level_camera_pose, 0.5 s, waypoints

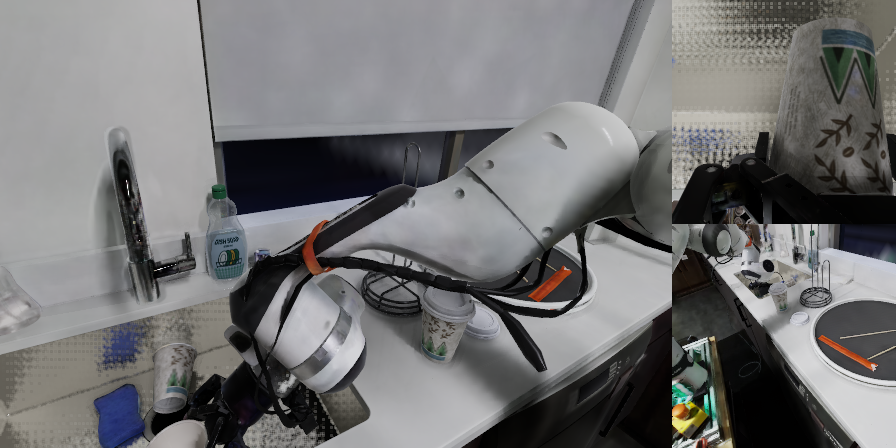R -198 506 275, -67 61 -42, 51 -3 -86, 78. Camera 462, 2 41 91, 100 -4 0
R450627319433561458551497414078

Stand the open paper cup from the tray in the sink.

R447639321430560462548500412078
